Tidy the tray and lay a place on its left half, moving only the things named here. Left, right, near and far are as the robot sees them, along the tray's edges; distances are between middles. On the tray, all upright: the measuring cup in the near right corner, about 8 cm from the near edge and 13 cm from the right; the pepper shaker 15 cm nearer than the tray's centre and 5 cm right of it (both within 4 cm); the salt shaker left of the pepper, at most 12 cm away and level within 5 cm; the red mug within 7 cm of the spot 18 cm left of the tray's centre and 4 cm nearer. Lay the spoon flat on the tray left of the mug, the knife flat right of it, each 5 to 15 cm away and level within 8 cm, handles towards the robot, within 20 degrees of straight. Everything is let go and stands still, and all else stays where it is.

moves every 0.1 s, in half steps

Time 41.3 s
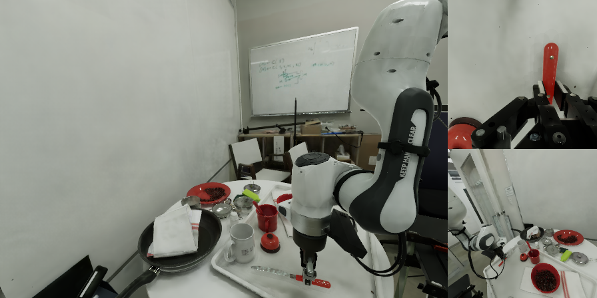C515 R549622347501600500468500405014e609462340

R563468539500508500490
R582456548500510500490
R591446551501510502490
R574450536
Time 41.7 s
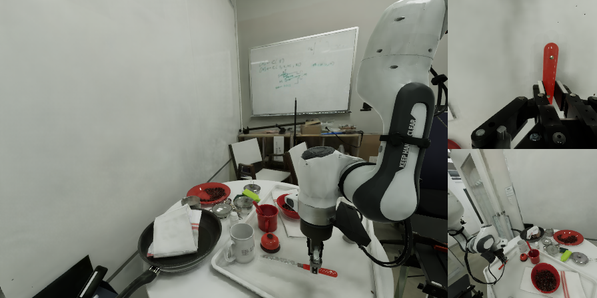C515 R558619354503600500462501408014e614459342

R576454532501506504490
R581460532501506504490
R590462538501508504490
R573468532499506506490
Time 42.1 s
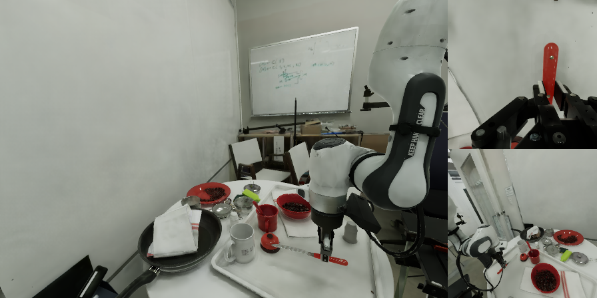C515 R568616359504600500457501410014e620455343

R572488533499510506490
R572508533502514506490
R571522531502516506490
R556520524501512504490
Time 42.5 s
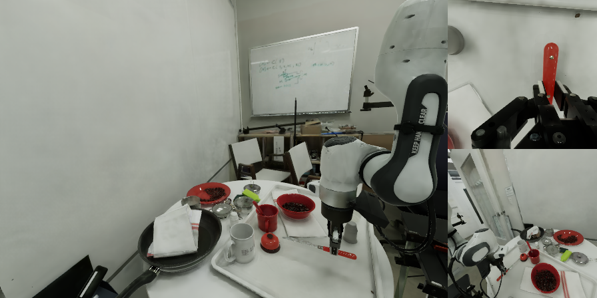C515 R578618365503600500450502413014e623455345

R536530514501510504490
R519536506501508504490
R511538502501506504490
R507538500501506504490
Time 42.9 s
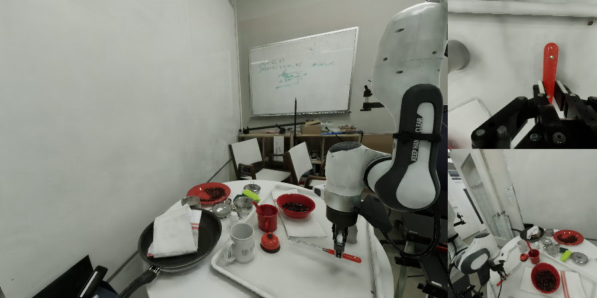C515 R582622366504600499447501415014e620457348

R502532503502506506490
R497526507502506506490
R499522508503504505490
R496520508
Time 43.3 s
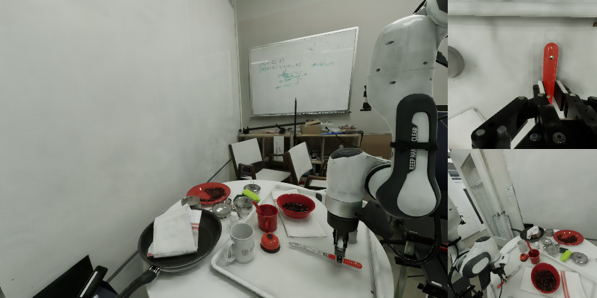C515 R583627366503600499446501416014e617461349

R497518507
R496514505
R497512507
R499506508502502503520
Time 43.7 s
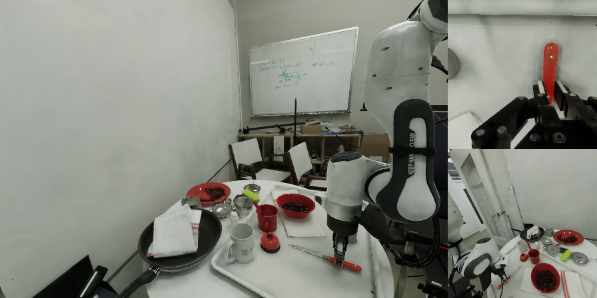C515 R583629365503600499446501416014e615463349

R499502508502502503520
R499500508502502503520
R500500507502502503512
R500500507
